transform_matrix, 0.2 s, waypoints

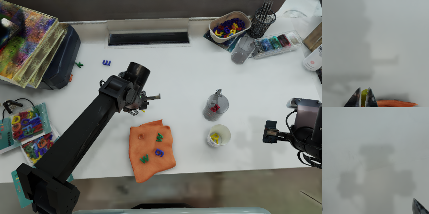R 298 -360 168, 49 -9 -87, -19 -98 0, 88. L 442 73 85, 27 -6 -96, 4 -100 8, 8. Camera 158 11 755, 37 -3 -93, -6 -100 0
right matrix: 0.851 -0.194 0.488 0.298 -0.169 -0.981 -0.094 -0.360 0.497 -0.002 -0.868 0.168; gripper: 0.088
left matrix: 0.961 0.041 0.275 0.442 0.061 -0.996 -0.063 0.073 0.271 0.078 -0.959 0.085; gripper: 0.008

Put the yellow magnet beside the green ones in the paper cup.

right matrix: 0.851 -0.193 0.488 0.298 -0.169 -0.981 -0.094 -0.360 0.497 -0.002 -0.868 0.168; gripper: 0.087
left matrix: 0.950 -0.039 0.309 0.435 -0.010 -0.996 -0.093 0.049 0.311 0.085 -0.946 0.094; gripper: 0.004
